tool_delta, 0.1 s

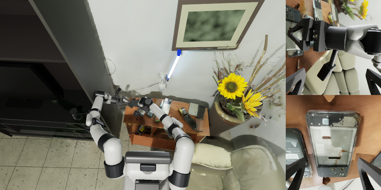R -18 1241 652, 10 98 17, -87 1 49, 77. L -136 1110 625, 95 30 -6, 27 -93 -25, 88. Camera 1279, -1 85 53, 100 2 0

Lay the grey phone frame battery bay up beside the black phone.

R488483463500500501499 L500500500500500500501
